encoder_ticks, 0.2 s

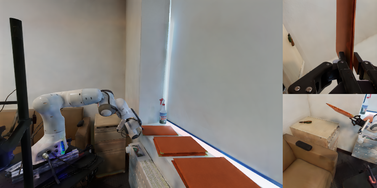R joints -51 81 36 -82 72 99 -39, 697 0 128, 47 81 35, 22 -50 84, 16. Camera -348 -858 546, 86 50 -11, 51 -86 3
1471,2965,2456,1113,2867,3179,1610,16

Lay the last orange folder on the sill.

1408,2935,2463,1037,2884,3100,1740,0
